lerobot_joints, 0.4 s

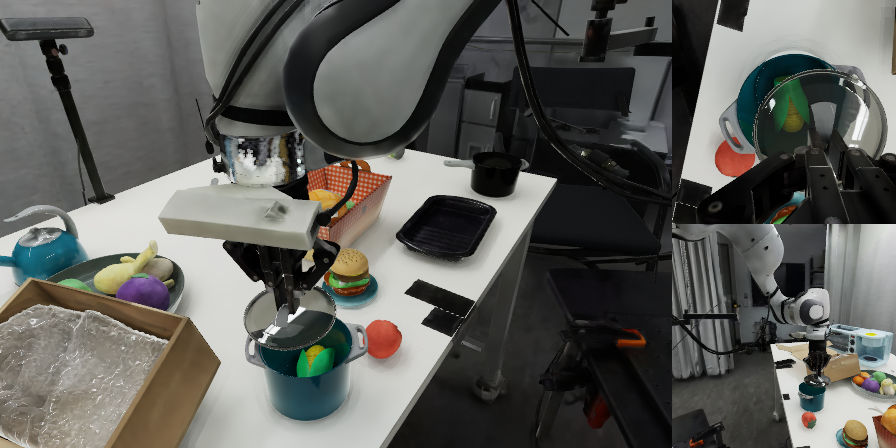R joints 0 22 1 -116 -5 138 105, 596 9 135, -2 -4 -100, 99 -16 -1, 11. Camera 482 397 459, 12 -87 -48, -99 -13 -2
{"j1.pos": 0.3, "j2.pos": 22.4, "j3.pos": 1.3, "j4.pos": -116.3, "j5.pos": -4.7, "j6.pos": 138.1, "j7.pos": 104.9, "grip.pos": 13}

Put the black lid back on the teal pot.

{"j1.pos": 1.8, "j2.pos": 20.2, "j3.pos": 0.7, "j4.pos": -120.8, "j5.pos": -6.9, "j6.pos": 141.2, "j7.pos": 107.3, "grip.pos": 0}
